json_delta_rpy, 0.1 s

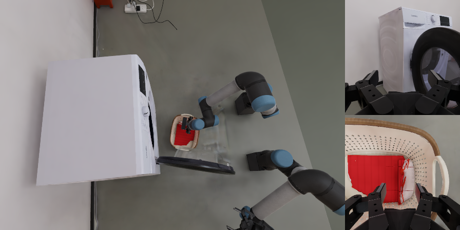R 567 -92 185, 16 -23 -96, -28 -94 18, 51. L 453 515 616, 83 -56 -3, -56 -83 0, 85. Camera 728 265 1712, -3 -29 -96, -99 11 0

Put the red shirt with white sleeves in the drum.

{"right": {"position": {"x": -0.7, "y": -3.2, "z": -20.1}, "rotation": {"roll": 0.7, "pitch": 2.4, "yaw": -0.5}}}
